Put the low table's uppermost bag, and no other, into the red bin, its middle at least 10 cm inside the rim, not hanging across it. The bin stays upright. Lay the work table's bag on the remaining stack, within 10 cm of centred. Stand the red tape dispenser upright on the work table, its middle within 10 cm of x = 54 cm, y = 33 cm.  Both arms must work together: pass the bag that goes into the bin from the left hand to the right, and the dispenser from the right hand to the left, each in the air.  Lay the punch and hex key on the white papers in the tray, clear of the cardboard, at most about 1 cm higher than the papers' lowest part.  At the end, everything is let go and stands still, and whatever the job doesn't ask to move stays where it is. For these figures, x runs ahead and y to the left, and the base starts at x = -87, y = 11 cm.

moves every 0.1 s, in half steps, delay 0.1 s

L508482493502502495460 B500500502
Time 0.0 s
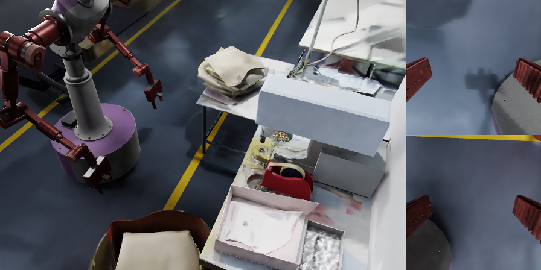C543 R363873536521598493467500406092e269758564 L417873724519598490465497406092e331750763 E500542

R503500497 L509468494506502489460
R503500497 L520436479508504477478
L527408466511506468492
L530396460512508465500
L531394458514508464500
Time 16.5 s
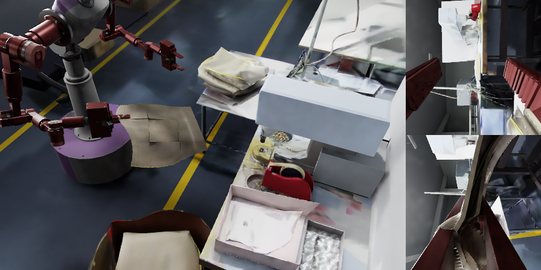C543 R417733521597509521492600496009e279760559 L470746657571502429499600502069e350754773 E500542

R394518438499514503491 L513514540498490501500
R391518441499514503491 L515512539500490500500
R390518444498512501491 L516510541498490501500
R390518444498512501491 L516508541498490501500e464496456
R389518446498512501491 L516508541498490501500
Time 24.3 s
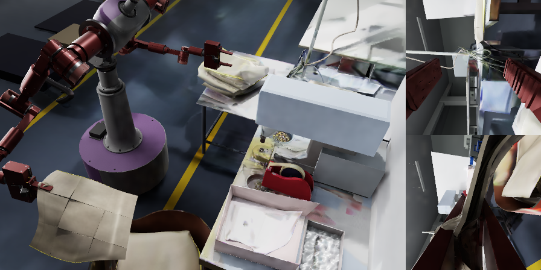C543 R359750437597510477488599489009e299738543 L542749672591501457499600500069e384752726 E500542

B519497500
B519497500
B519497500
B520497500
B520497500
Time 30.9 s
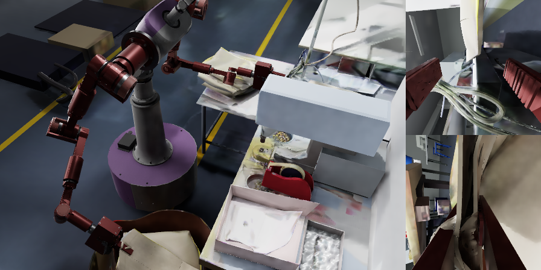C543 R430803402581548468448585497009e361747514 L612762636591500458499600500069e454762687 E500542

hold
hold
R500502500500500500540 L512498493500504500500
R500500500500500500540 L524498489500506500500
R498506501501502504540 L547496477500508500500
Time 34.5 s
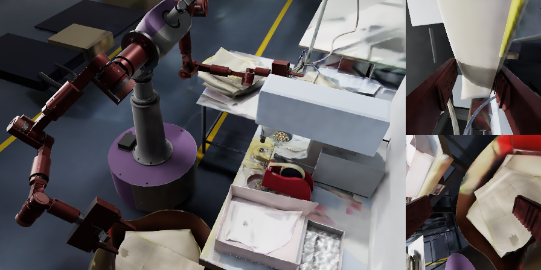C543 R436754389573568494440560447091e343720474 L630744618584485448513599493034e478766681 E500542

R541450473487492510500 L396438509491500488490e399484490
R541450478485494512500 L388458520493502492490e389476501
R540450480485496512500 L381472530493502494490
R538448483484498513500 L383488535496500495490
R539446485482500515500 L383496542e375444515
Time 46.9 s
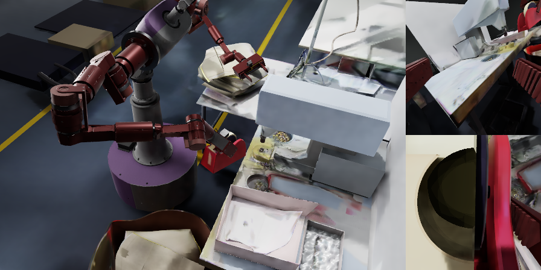C543 R521732476537583542574501432066e410652417 L575742619531489405412534468091e497724760 E500542

R507516605509452496490 L506458379492534523500
R515520614512456493490 L492464381500536522500
R520524621512458493490 L479468381503536518500
R530528621511472496490e607516516 L464472387510536513500
R541528621511486496490e603516522 L449478391519536510500
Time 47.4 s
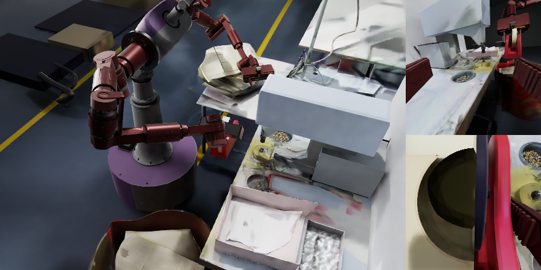C543 R525738505520576561595501468066e432656418 L572736587500492400401511499091e531724743 E500542

R543528610511502496490 L436486398525536503500
R545526598509514496490 L426488404527536498500
R532516567506510498490 L428490414527534498500
R518510542504506499490 L435490422525532497500
R509504518 L456492446516522496500e556448429
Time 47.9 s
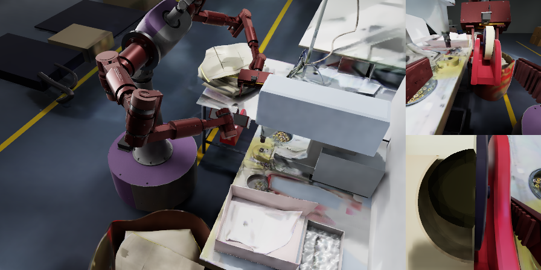C543 R536745531525571566593501464066e453659423 L551734560465518408407500536091e560707722 E500542

R501498504 L474492465509512496500e530472454
L487498484504506499500
L497498497
R501496502
hold
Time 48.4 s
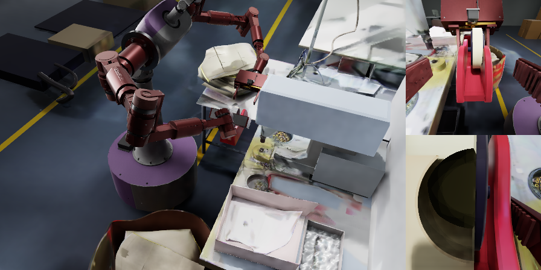C543 R536745531526570566593500463066e454659424 L547733555459522411409500541091e568701711 E500542

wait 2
L494498485
L487498473500498500500
L475498447
L465500428502496499500
L464502430
L472506440
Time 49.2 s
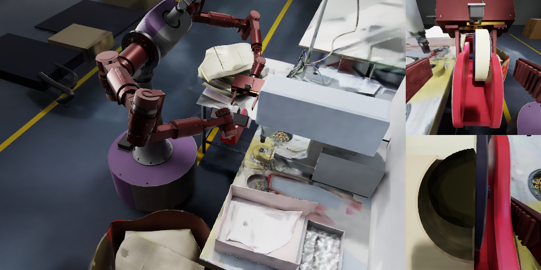C543 R536745531525570566593500464066e454659424 L542734544462523410408500539091e569703703 E500542

L476506449
L482508458
L487506473
L492502484
L497500493
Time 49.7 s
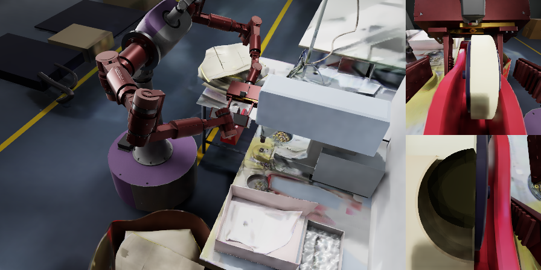C543 R536745531526570566593500464066e454659424 L537735533462523410408500539091e570705692 E500542

hold
hold
hold
L500500500500500500460
L500500500500500500460
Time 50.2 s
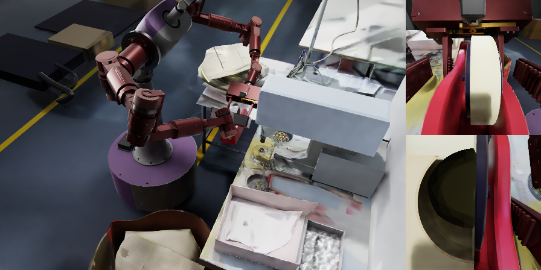C543 R536745531526570566593500464066e454659424 L537735532462523410408500539080e570706691 E500542

L500500500500500500460
L500498500500500500460
L500498500500500500460
L500500500500500500460
hold
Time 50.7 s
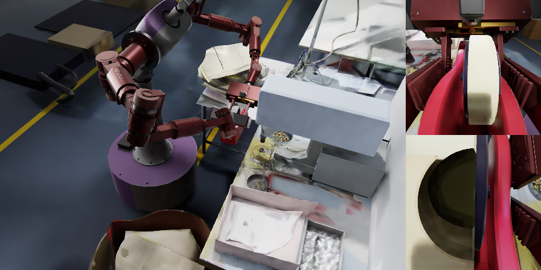C543 R536745531526570566593500464066e454659424 L537735532462523410408500539061e570706691 E500542

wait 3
R500500500500500500527
R502500499500500500527
R500498500500500500516
L502494499
hold
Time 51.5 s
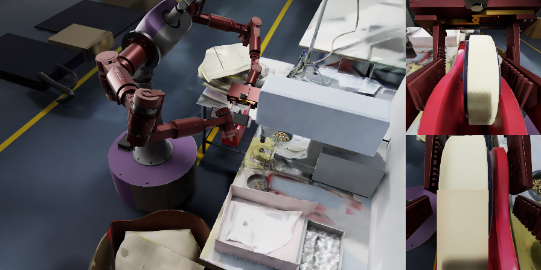C543 R537744531526570567593500463092e454659424 L538738532463524410407500538061e570706691 E500542

hold
R495486487
R490474474
R482446449
R474422427
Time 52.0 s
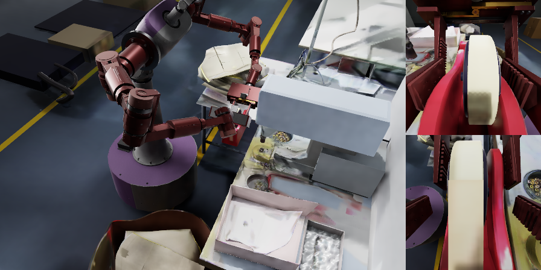C543 R535740527526570567593501463092e450657422 L538737532463524410407500538061e570706691 E500542

R473422408496498500500
R472430399490498502500
R476464387479496506500 L512496515
R483494378471492507500 L524492529500498500490
R488510376467490509500 L551484560499494498490
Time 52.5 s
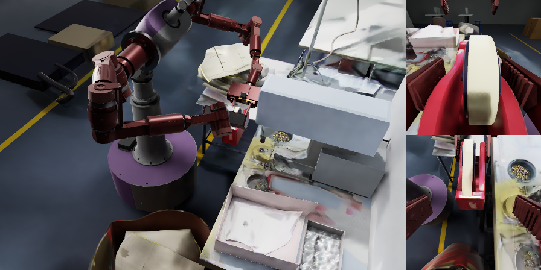C543 R527725501521578559594500467092e432650418 L539736533462523410408499539061e570705694 E500542

R486520377464488512500 L574476585499492498490
R498528380463484510500 L593478590500488500490
R508532389464478508500 L599478588500486500490
R526538402465472505500 L608482573499478498490
R541542413468468502500 L618488561499470498490
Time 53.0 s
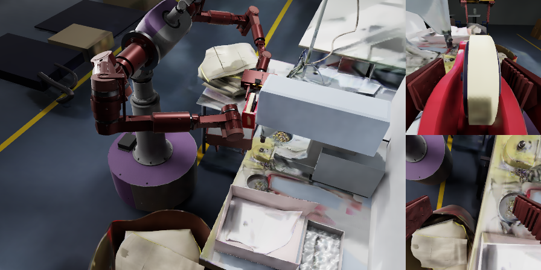C543 R527732468507595532599498484092e436645421 L561731554472523407404500529061e567700714 E500542

R552546426470464501500 L625494545498464501490
R562546433472462500500 L628498531498460501490
R560544444477466501500 L631504522500458500490
R554542451479468502500 L631506516500456500490
R536528467486478501500 L627504513499454498490
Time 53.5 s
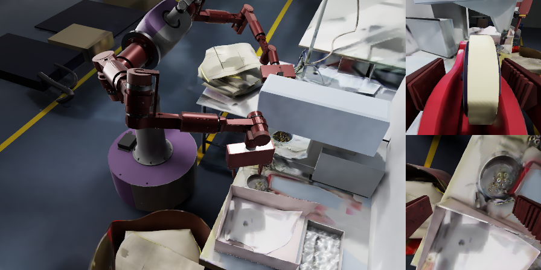C543 R543744449501600507598498518092e455646427 L596730565508522403400500492061e561703725 E500542

R522516481491488499500 L627504513498456501490
R510508494496494500500 L627506513498456501490
L627506511500454500490
L626506509498456501490
L626504509497456499490
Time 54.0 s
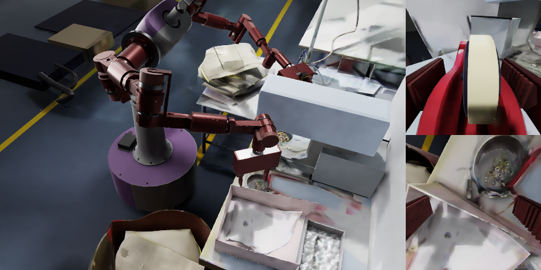C543 R547748446500600501596500527092e461647430 L632731569549522415413500450061e559715718 E500543

L608514508499462498490
L588520500500468500490
L554528496500480500490
L526532494500490500490e480540460
L513532495500494500490e480538469
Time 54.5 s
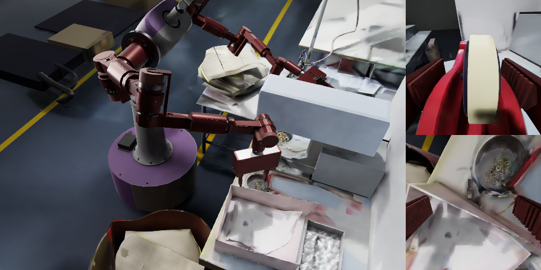C543 R547748446500600501596500527092e461647430 L656737570571521433431500427061e557726702 E500543

L509530495498496501490
L505520496
L503510497
hold
hold
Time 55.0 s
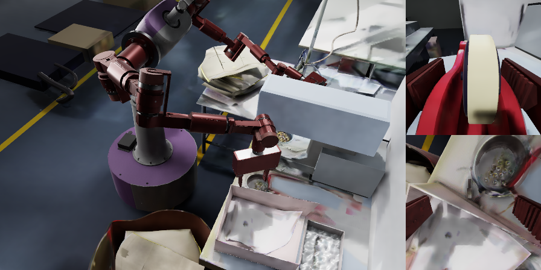C543 R547748446500600501596500527092e461647430 L658743570573521435433499426061e554732697 E500543

hold
hold
R500498500500500500460 L500500500500498500532
R500498500500500500460 L500500500500498500532
R500500500500500500460 L500498500500500500521
R500500500500500500466
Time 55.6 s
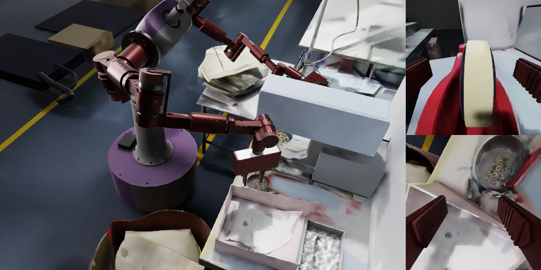C543 R547748446500600501596500527047e461647430 L657742569573520435433499425092e554732697 E500543

R500498500500500500483
R499498498500500500495
hold
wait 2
L490496508
L479494519
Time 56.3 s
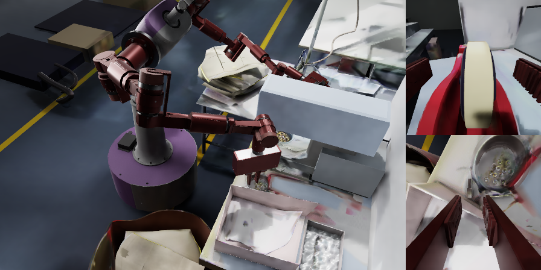C543 R547748446500600501596500527023e461647430 L657741569573520434433499426092e554732698 E500543

L459488537
L442484555
R498506505492500497500 L434472562503498501500
R497510508485500495500 L430462564506496504500
R494520507481500495500 L437454559508494510500
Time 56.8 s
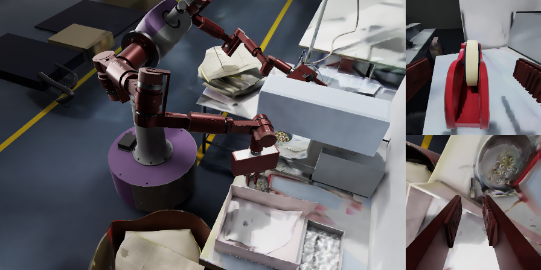C543 R545749446501600497597500526023e461647430 L643736580573521435434499425092e550731712 E500543

R495532509478500494500 L445446556511492511500
R495536504489498498500 L460458539507494508500e500480528
R497538499 L477474524504496505500e496498512
R500540496 L489490511
R499540496 L498496501
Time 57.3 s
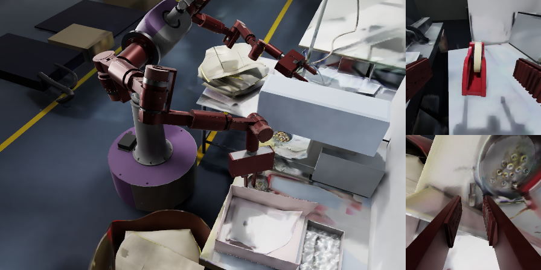C543 R545758447504599487596500527022e463646432 L632726591575531441438500422092e551724722 E500543

R499538496
R499534496
R499522498
R499514498
R499506498
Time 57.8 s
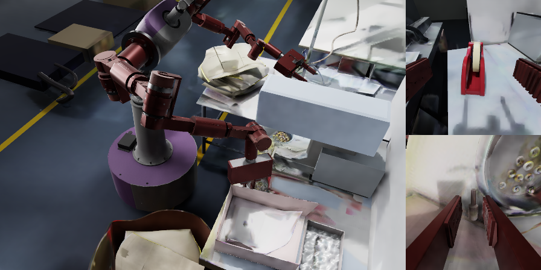C543 R545765446504599487596500527022e465650431 L631725591574531441438500422092e551724722 E500543

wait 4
R500504500
hold
R497504499
R497504499
hold
hold
R499504498
hold
R499504498500502500478
R499504498500502500478
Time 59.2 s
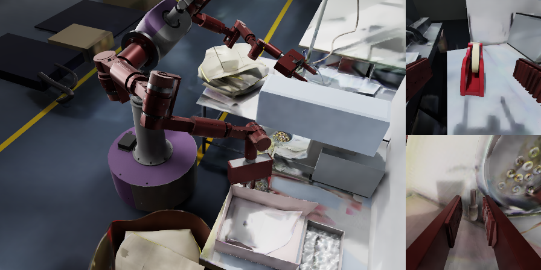C543 R545765446505599487596499527016e465650431 L631725591574530440438500422092e551724722 E500543

R497502499498500501491
R497504499498500501491
R497504499500500500491
R497504499
R497504499
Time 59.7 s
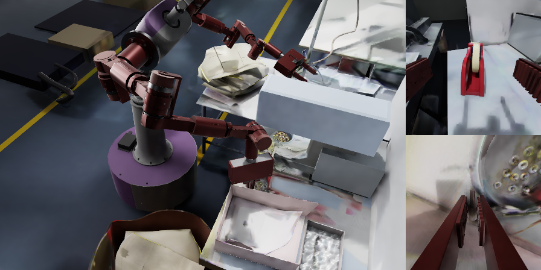C543 R546765446505599487596498526010e465650432 L631725591574530441438500422092e551724722 E500543

R498488501
R499474503
R500444506
R504416509
R496410489
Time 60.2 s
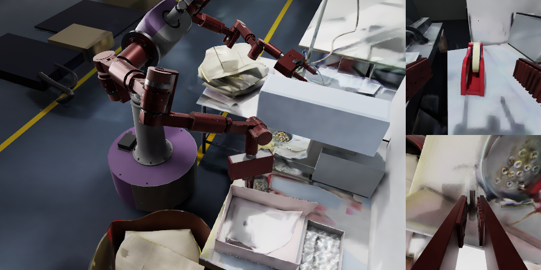C543 R545758447504599486597500526010e463646431 L631725591574530441438500422092e551724722 E500543

R485416467
R470452428
R458488398
R459528404
R468554422
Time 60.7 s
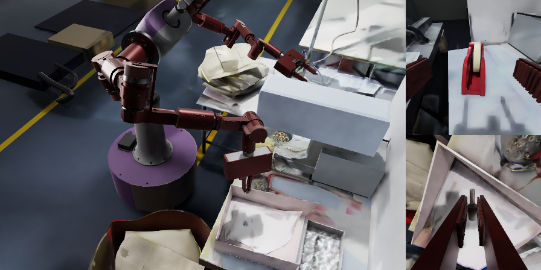C543 R538745431504599486596499527010e452642427 L632725592575530441438500422092e551724722 E500543

R482574460
R493588492
R496568501
R498542501
R500524500
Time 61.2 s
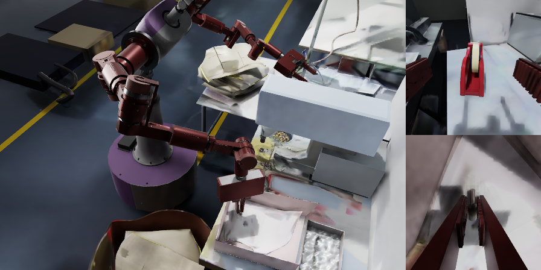C543 R534762423504599486596500526010e449649424 L631725591574530440438500422092e551724721 E500543

R500514500
R500506500
hold
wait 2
R500502500500500500514
R500502500500500500511
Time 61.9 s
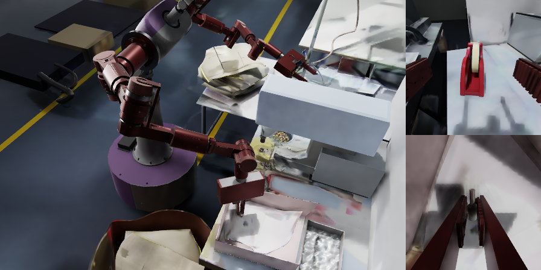C543 R534764423504599486597500526014e450650424 L631725591574530440438500422092e551724721 E500543

hold
hold
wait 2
R500484500
R500468500
R500436500
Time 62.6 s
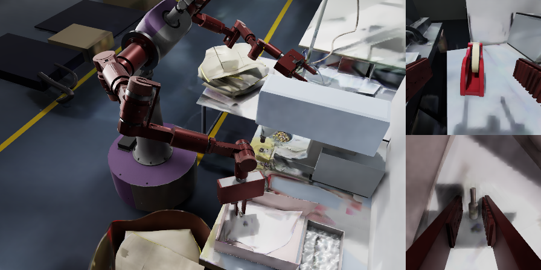C543 R534763423504599486597500526021e450649424 L631725591574530440438500422092e551724721 E500543

R501410502
R518420514502524499500
R532442526506548498500
R539470534505556496500
R542494535505558496500
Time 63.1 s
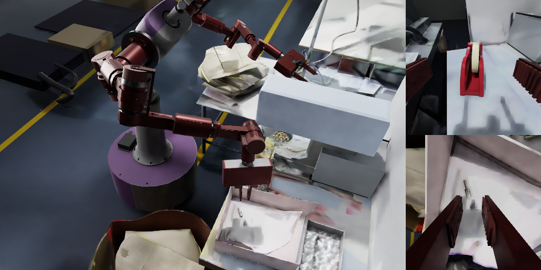C543 R538745426502599488600498501021e451643427 L631725591574530440437500422092e551724721 E500543

R542500537507558497500
R540502536507560497500
R540502536507560497500
R541502538507560497500
R541502540506560498500
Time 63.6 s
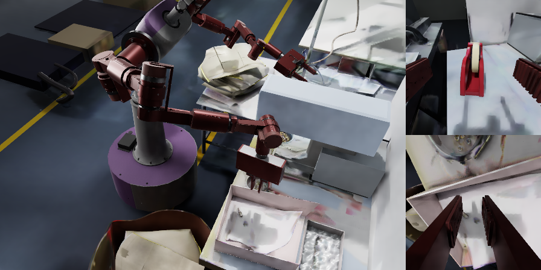C543 R549744435500600494583497444021e463644433 L631725591574530440438500422092e551724721 E500543

R542502537506560498500
R542508537507560497500
R540514536507560497500
R527542524504538499500
R511570513502514499500
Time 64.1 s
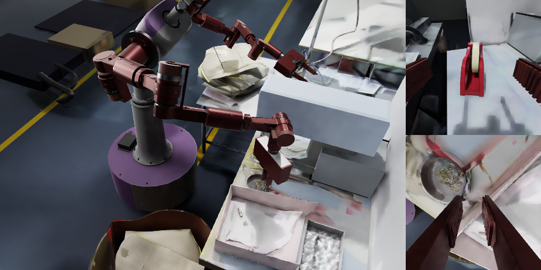C543 R561748446500600500538500408021e473648438 L631725591574530440438500422092e551724722 E500543

R502558506e509536496
R498534501
R500516500
R500504500
hold
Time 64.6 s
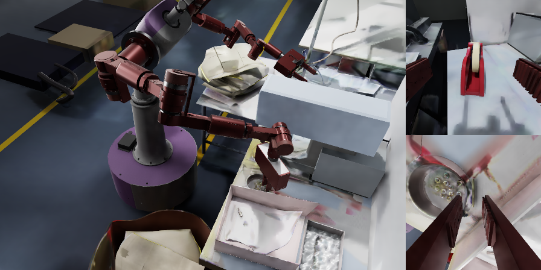C543 R561757447500600501536500407021e476653439 L631725591574530441438500422092e551724722 E500543

hold
R500508500500500500492
R503516501500500500492
R503526501
R503536501
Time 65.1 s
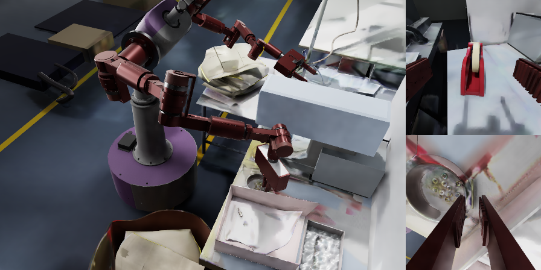C543 R561760446500600501536500407014e476655439 L631725591574530441438500422092e551724722 E500543

R500532500
R498526501
R500520500
R500516500
R500512500
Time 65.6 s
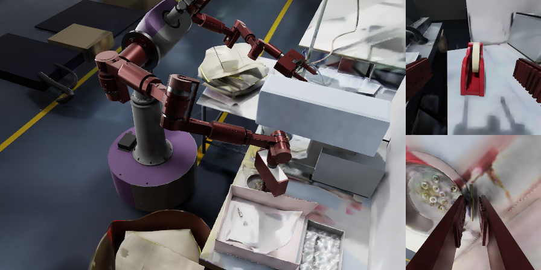C543 R562766447500600501536501407013e477658439 L631725591574530441438500422092e551724722 E500543

R501508502
R500506500
R500504500
R498504501
R497506499
R499506498
R500504500
R500504500
R498506501
R500506500
R499504498
R497504499
R498506501
R500506500
R500504500500498500486
R499504498500498500486
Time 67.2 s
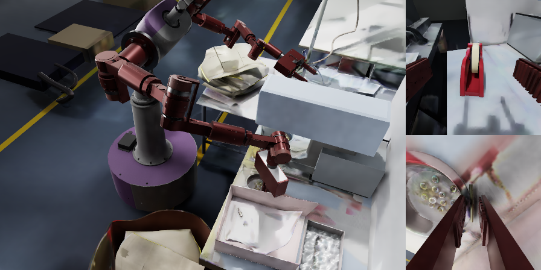C543 R562766447501600501535501406003e477658439 L631725591574530440437500422092e551724721 E500543

R498506490
hold
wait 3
R498488501 L501504502
R498472501
R500440500
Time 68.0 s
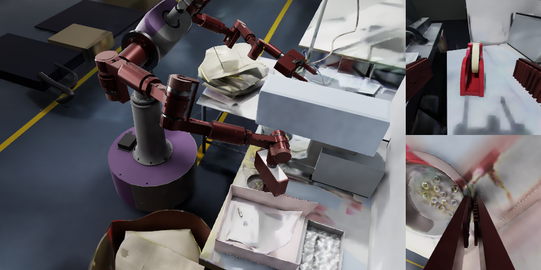C543 R562764447501600501537500407003e477657439 L631725591574530440437500422092e551724721 E500543

R501414502
R489412478
R476418456
R458454424
R443488398
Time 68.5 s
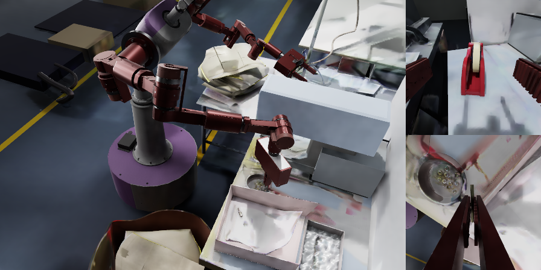C543 R559744440501600501537500407003e471648436 L632725592575530441438500422092e551724722 E500543

R444526404
R453550422
R475572458
R492590490
R496572501
